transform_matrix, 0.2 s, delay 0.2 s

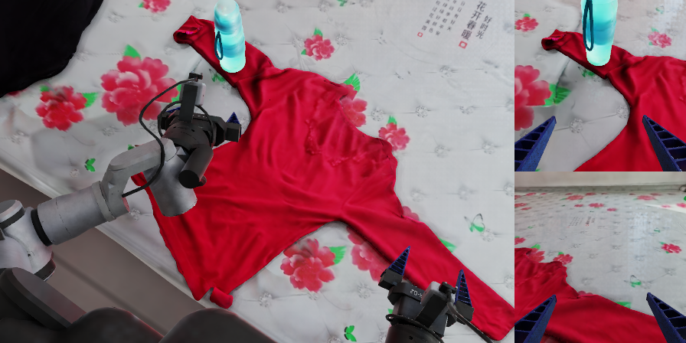R 445 -217 167, 95 14 -27, 14 -99 -1, 103. L 478 324 141, 73 25 -64, 36 -93 6, 102. Camera 143 -14 1185, 25 16 -95, 54 -84 0
right matrix: 0.270 0.144 0.952 0.445 0.028 -0.990 0.141 -0.217 0.962 -0.012 -0.272 0.167; gripper: 0.103
left matrix: 0.576 0.365 0.731 0.478 0.273 -0.929 0.248 0.324 0.770 0.057 -0.635 0.141; gripper: 0.102

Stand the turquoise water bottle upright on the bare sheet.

left matrix: 0.496 0.239 0.835 0.553 0.128 -0.971 0.202 0.365 0.859 0.006 -0.513 0.156; gripper: 0.103
